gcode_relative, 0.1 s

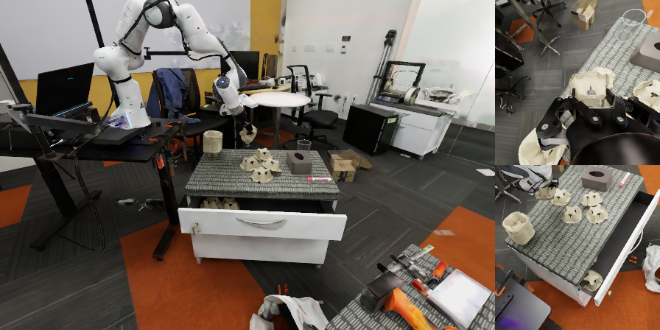R 608 139 176, 25 50 -83, 69 -70 -21, 71. Camera 817 -1062 598, -15 87 -47, 99 17 0

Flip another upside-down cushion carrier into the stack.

G91 G1 X-2.6 Y-0.3 Z1.7 A0.6 B-0.2 C0.4 S70.2
